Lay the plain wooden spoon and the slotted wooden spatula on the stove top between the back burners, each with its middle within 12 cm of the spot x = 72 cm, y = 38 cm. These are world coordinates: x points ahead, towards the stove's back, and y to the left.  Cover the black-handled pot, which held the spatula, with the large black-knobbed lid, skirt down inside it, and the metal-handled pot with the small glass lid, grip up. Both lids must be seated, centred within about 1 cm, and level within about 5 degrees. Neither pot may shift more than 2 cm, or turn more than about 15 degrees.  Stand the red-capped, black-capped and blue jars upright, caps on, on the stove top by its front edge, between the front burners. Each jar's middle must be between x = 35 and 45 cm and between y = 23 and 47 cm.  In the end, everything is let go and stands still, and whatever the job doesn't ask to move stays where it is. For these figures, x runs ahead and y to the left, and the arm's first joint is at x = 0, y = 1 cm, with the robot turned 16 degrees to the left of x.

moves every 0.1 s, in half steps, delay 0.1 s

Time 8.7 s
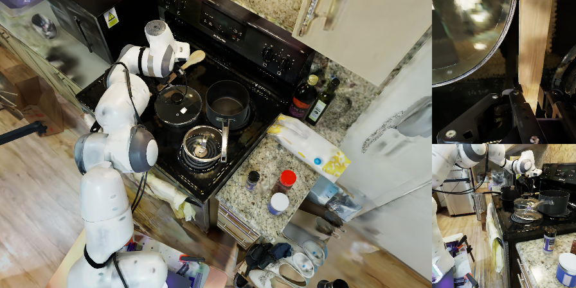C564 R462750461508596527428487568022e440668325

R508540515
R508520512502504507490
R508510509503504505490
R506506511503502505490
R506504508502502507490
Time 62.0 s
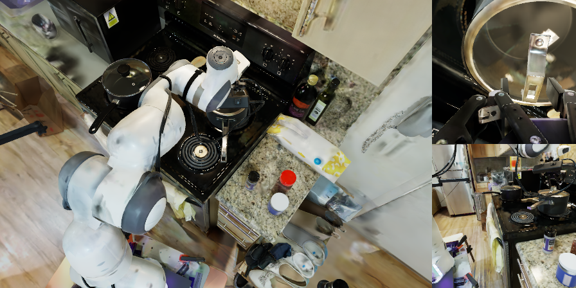C564 R517720416511591540401511502046e455635288

R498500499499500502460
R498500499497500500465
R498500499497500500474
R501500498497500500482
R500500497497500500482
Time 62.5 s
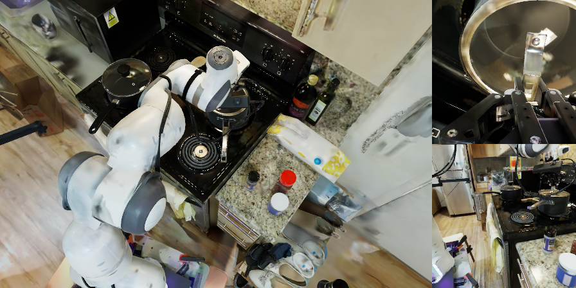C564 R517720416511591540401511502019e455635288

R500500497497500500482
hold
hold
hold
hold
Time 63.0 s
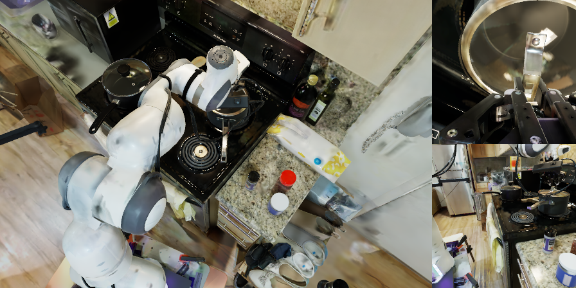C564 R517720415510591539401510502019e455635288

hold
hold
hold
hold
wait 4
R503488503501502498490
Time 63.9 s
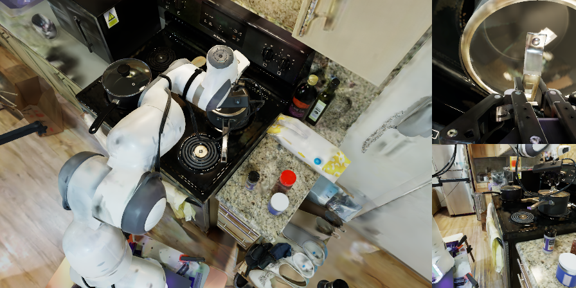C564 R517720415511592539401511502019e455635288

R505474504
R509466508507502492490
R511458512512502489490
R506464511511502491490
R502470510511502494490
